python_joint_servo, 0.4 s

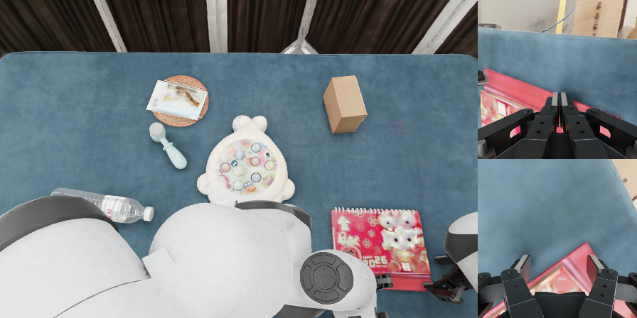R joints -39 9 3 -158 22 159 24, 291 -450 22, 0 18 -98, -81 58 11, 60. L joints -32 37 -21 -131 41 190 38, 258 -289 26, 1 -48 -88, -16 86 -48, 1. Camera 228 -3 815, 37 0 -93, 4 -100 2
right.servo_j([-0.673, 0.156, 0.058, -2.756, 0.391, 2.783, 0.420])
right.gripper.move(0.060)
left.servo_j([-0.553, 0.638, -0.375, -2.287, 0.713, 3.314, 0.656])
left.gripper.move(0.001)

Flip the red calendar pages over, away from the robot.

right.servo_j([-0.673, 0.158, 0.058, -2.756, 0.391, 2.784, 0.420])
left.servo_j([-0.560, 0.651, -0.371, -2.272, 0.706, 3.319, 0.656])
left.gripper.move(0.000)
